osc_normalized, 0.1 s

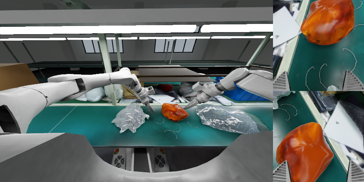R 273 -394 170, 46 32 -83, 83 -48 28, 119. L 298 -108 113, 24 -49 -84, -97 -16 -19, 119. Base. Camera -245 25 580, 87 0 -49, 0 -100 -1

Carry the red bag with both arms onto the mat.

[-0.027, -0.020, -0.028, 0.029, 0.008, 0.007, -1.00, 0.020, -0.049, -0.012, -0.007, -0.003, -0.013, -0.98, 0.000, 0.000, 0.000]
